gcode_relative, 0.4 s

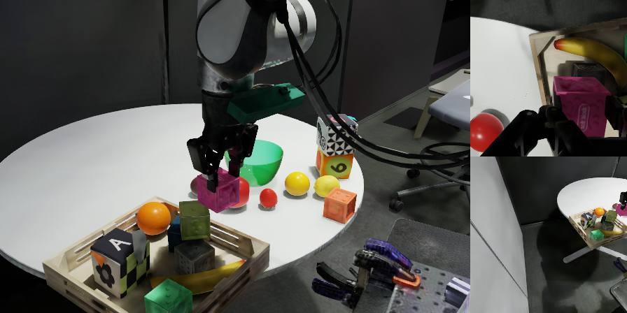R 453 -54 191, 1 2 -100, 28 96 3, 48. Camera 102 525 570, 44 -78 -44, -87 -49 0

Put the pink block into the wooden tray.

G91 G1 X7.8 Y102.1 Z-31.5 A0.0 B0.3 C6.5 S8.2
